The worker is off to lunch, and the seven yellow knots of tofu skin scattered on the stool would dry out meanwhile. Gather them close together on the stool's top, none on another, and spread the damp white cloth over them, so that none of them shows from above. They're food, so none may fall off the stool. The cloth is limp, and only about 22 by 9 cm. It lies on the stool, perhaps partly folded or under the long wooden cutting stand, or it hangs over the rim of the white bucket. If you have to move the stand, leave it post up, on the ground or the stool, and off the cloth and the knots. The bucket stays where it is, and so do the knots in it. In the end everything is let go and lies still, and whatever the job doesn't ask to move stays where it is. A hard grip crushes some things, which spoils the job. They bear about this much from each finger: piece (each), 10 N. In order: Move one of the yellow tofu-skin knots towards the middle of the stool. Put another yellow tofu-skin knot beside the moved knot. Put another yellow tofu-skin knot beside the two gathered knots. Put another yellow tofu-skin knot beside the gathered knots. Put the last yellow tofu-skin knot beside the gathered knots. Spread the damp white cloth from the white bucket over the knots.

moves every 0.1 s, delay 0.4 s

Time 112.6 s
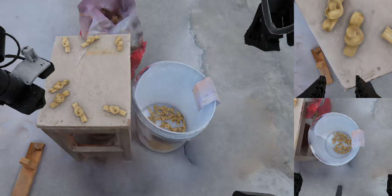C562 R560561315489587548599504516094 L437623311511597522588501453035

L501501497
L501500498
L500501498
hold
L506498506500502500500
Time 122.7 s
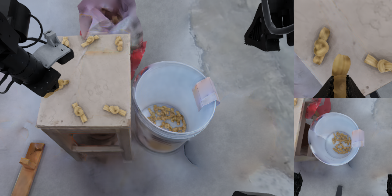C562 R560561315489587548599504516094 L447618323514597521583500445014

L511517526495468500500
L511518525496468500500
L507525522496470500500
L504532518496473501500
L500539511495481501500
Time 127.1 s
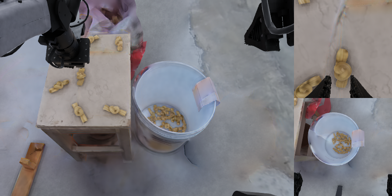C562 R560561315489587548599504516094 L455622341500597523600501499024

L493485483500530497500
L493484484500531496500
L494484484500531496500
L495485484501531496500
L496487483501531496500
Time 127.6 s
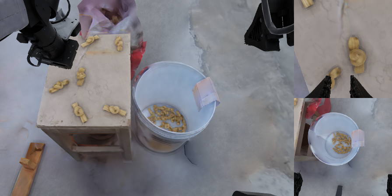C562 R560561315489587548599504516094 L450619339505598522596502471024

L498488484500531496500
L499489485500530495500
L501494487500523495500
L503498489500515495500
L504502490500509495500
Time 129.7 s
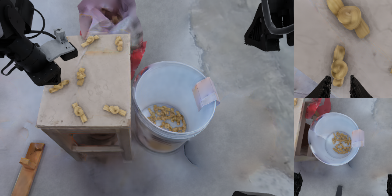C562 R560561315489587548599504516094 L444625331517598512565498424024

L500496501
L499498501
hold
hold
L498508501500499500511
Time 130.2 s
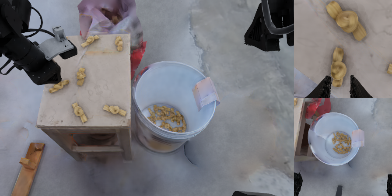C562 R560561315489587548599504516094 L445624331519597514564498423024

L497515502500499500511
L497520501499499500506
L497525499
L498524498
L499526497
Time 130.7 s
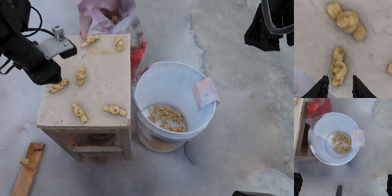C562 R560561315489587548599504516094 L445623332519597515564499423031

L499527497497500500500
L500529496496500500500
L500530495496500500500
L500530496496500500500
L500528495495500500500
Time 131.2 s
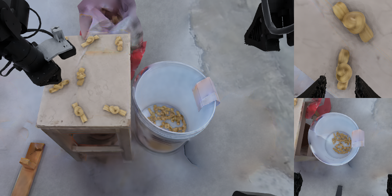C562 R560561315489587548599504516094 L444626333519597518565501424034

L500525495495500500500
L500523495495500500500
L500522494495500500500
L500522494495500500500
L500523493494500500500
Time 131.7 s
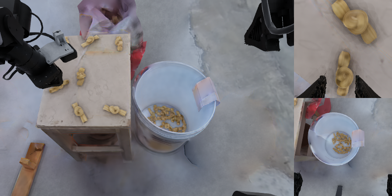C562 R560561315489587548599504516094 L444628333519596518565502424034

L500520493495500500500
L499512496497500500500
L499503499
L499499502
L499499501
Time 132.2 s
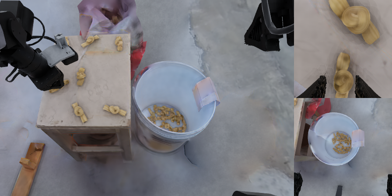C562 R560561315489587548599504516094 L444632332519597516565499424034

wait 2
L499499501500500500495
L499499500500500500495
L500499501500500500495
L500499501500500500495
L500499500500500500495
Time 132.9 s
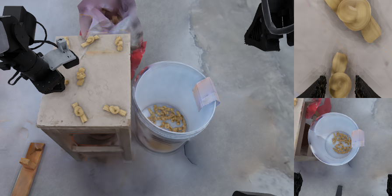C562 R560561315489587548599504516094 L444634331519597514565498424033

L500499500500500500495
L500499501500500500495
L500499501500500500495
L500499501500500500495
L500499501500500500495
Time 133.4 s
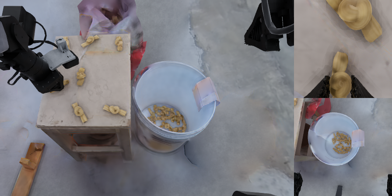C562 R560561315489587548599504516094 L444634331519597514565498424024

L500499502500500500495
L500499502
L500499502
hold
hold
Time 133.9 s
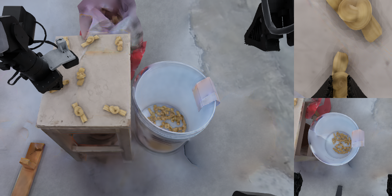C562 R560561315489587548599504516094 L444634331519597514565498424015

hold
L500492499
L501485498
L501479498
L501475496
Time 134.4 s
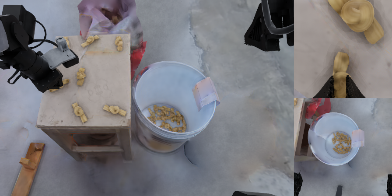C562 R560561315489587548599504516094 L444634332519597515565499424014

L501479495
L501483494
L501486494
L501487495
L501487497
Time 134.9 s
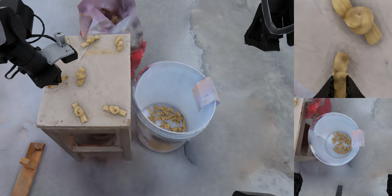C562 R560561315489587548599504516094 L443630333519597514565498424014

L501487498
L501487499
L501489499
L501494500
hold
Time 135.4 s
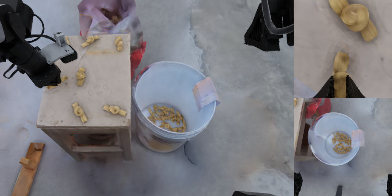C562 R560561315489587548599504516094 L443630332519597512565497424014

L501502499
L501502500
L501502500
L501502500
L501502500
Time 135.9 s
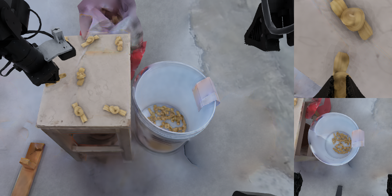C562 R560561315489587548599504516094 L443626332519597514565499424014

L501502500
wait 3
L502502503500492500500
L504502506500483500500
L505501509500476500500
L506501511501473501500
L505501513501471502500
L503501515502470502500
L502501516502469503500
L502501517503468503500
L502501518503468503500
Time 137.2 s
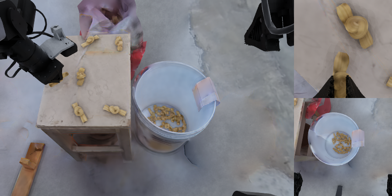C562 R560561315489587548599504516094 L445626333518597515578496438014

L501500520503468503500
L500501521504468503500
L499505520503468503500
L499515516502473503500
L498520514501480503500
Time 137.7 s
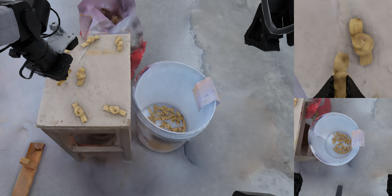C562 R560561315489587548599504516094 L448625335510598519596496471014

L497521514502485503500
L497517513503489503500
L498515513503493503500
L500515511503496503500
L501518509502497503500
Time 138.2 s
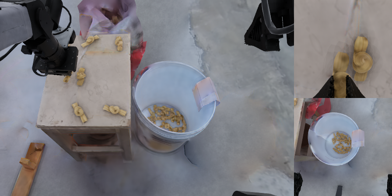C562 R560561315489587548599504516094 L449627337504598520600496496014

L502519508502497503500
L501519506501498503500
L500518504501498503500
L498517503500498503500
L497517502500498503500
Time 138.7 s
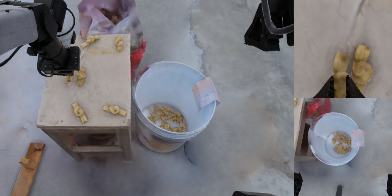C562 R560561315489587548599504516094 L450629339503597522600496502014

L497517501500498503500
L497517501500498503500
L497517501499498503500
L497514500499498503500
L498508501
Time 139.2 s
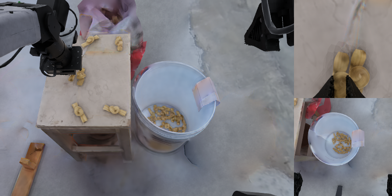C562 R560561315489587548599504516094 L451629340504597523600496502014

L499502501
hold
hold
hold
hold
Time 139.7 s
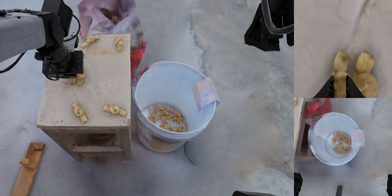C562 R560561315489587548599504516094 L450634340501597523600498504014

hold
L500500499500501500511
L500500499500501500511
L500500499500501500506
hold
hold
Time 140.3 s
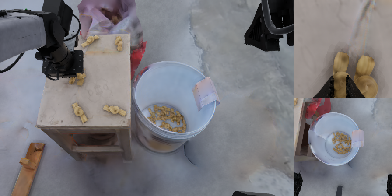C562 R560561315489587548599504516094 L450634340500597523600499504016

hold
L500487500
L500475500
L500454501
L500432503
L496430517505497500500
L491439524507494501500
L488456523505492501500
L485475525504489502500
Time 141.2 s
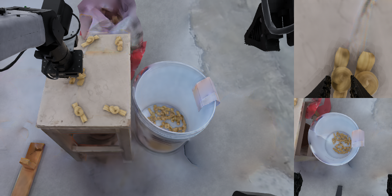C562 R560561315489587548599504516094 L450631340500598521600499504024

L481493530503487502500
L477504534502485502500
L478503526502487501500
L478501529504487502500
L479499529506487502500
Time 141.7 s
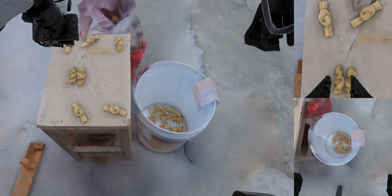C562 R560561315489587548599504516094 L449612354498594534600499510024

L479499533507487502500
L480502527506488501500
L483506519504490501500
L486507512503493501500
L488507510503495501500
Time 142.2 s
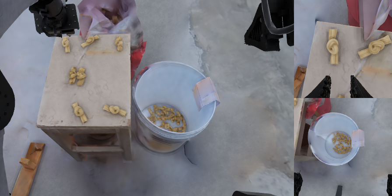C562 R560561315489587548599504516094 L445615364492593537598500521024

L489506510504496500500
L489508508503496500500
L489512506502496500500
L490513505501496500500
L490513505501496500500
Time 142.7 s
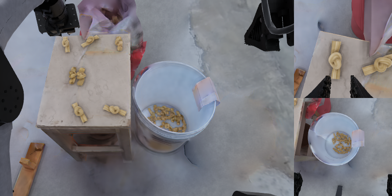C562 R560561315489587548599504516094 L443618368489592538596500527024

L490512505501496500500
L490510504501496501500
L490508504501497501500
L490507503501497501500
L490506503501497500500
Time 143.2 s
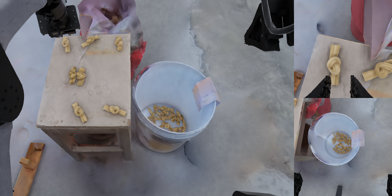C562 R560561315489587548599504516094 L443621369489591539596500527024

L490505503501497500500
L490503503501497500500
L492503502501497500500
L495503501
L498503501
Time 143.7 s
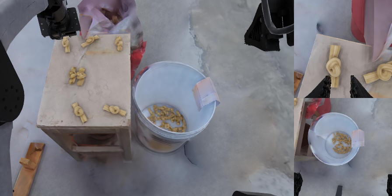C562 R560561315489587548599504516094 L442622370489591539596500528024

L500502500
hold
hold
hold
hold
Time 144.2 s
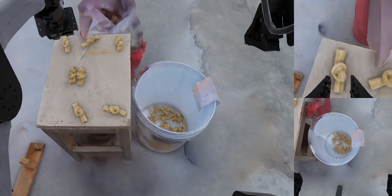C562 R560561315489587548599504516094 L440623370488591540595500530024

L500507500500500500510
L499514500500500500510
L499515500500500500506
L499514501
L498512503
L498511503
L498511502
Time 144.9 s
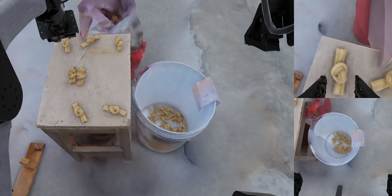C562 R560561315489587548599504516094 L440626370488591539595500530034

L498508502
L498507501
L498508502
L499510501
L499508501
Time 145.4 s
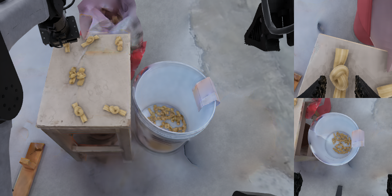C562 R560561315489587548599504516094 L440630370488591540595500530034

L499506500
L499503500
hold
hold
hold
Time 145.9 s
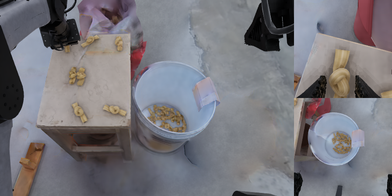C562 R560561315489587548599504516094 L440633370488591540595499531034

hold
L499501500499500501495
L500501500499500500495
L500501500499500500495
L500499500500500500495
L501499500500500500495
L501499500500500500495
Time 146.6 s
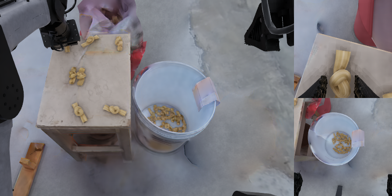C562 R560561315489587548599504516094 L439634370487591540595500531031

L501499500500500500495
L501499500500500500495
L501499500500501500495
L501499500500501500495
L502499500500501500495
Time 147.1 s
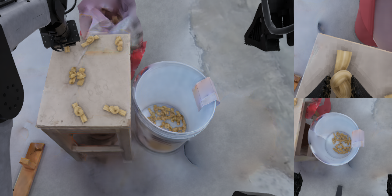C562 R560561315489587548599504516094 L439634370487591540595500531023

hold
hold
hold
hold
L502489500
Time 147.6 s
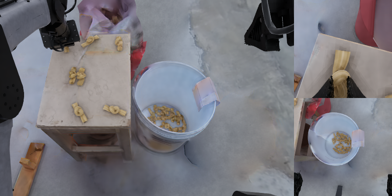C562 R560561315489587548599504516094 L439634370487591540595500531014

L502478500
L502460500
L502445501
L502454499
L502471496
L502488491
L502490493
L502488496
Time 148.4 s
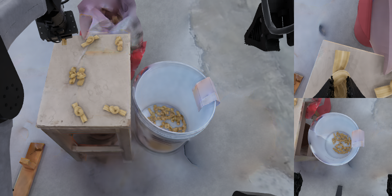C562 R560561315489587548599504516094 L439624372487590541595500531014

L502487498
L502487500
L501487501
L501487502
L501487503
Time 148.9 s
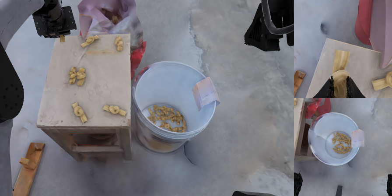C562 R560561315489587548599504516094 L439623370486591538595501531014

L501487502
L500489502
L500493502
hold
L500503500
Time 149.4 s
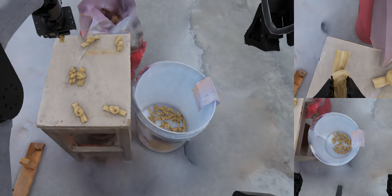C562 R560561315489587548599504516094 L439622370486592538595501531014

L500505499
L500505499
L500505499
L500505499
L500505499
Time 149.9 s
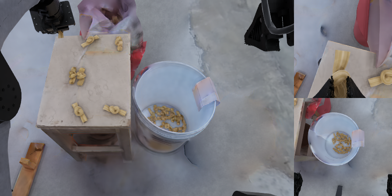C562 R560561315489587548599504516094 L439618370486590541595500531014

L500505499
L500505499
L500505499
L501503484499504500500
L503501469499508500500
L505496463500510500500
L507483470506512499500
L507479475509513499500
L507485474508512499500
L506495473507513499500
L506502473506513498500
L505505476505512498500
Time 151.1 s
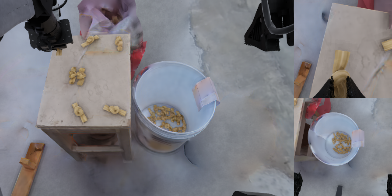C562 R560561315489587548599504516094 L440621355490593535598503522014

L503510488506508499500
L501514499507505499500
L500513504506502499500
L499512507505501499500
L499511509506500499500
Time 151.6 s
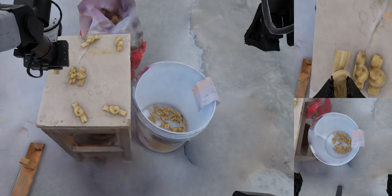C562 R560561315489587548599504516094 L443622340496593536600501507014

L498514507504500499500
L498517504
L498516505
L500517504
L502520502
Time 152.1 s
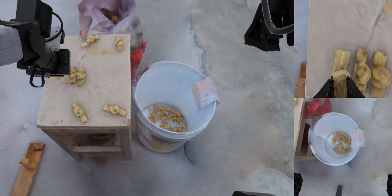C562 R560561315489587548599504516094 L443626339497592540600501503014

L503523500
L505523500
L504520500
L502517501
L502515500
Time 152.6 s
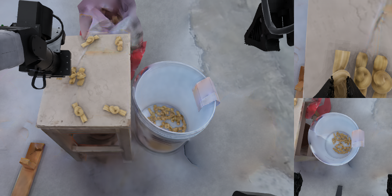C562 R560561315489587548599504516094 L443628340498590543600501503014

L502516500
L502516499
L502516499
L502514498
L502507500
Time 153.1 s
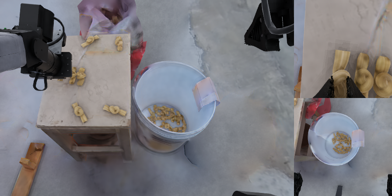C562 R560561315489587548599504516094 L443629340498590543600501503014

L502501502
L502499502
hold
hold
hold
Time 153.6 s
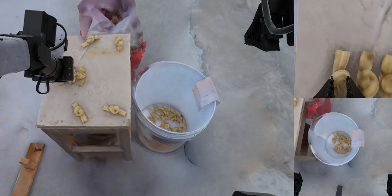C562 R560561315489587548599504516094 L444633340498591541600501503014

hold
L500500500500500500510
L500500500500500500510
L500500500500500500506
hold
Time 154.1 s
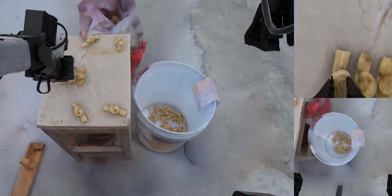C562 R560561315489587548599504516094 L444633340498591542600501504014

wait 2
L500489500
L500478500
L500460499
L501441500
L505437492501495499500
L510441481500489498500
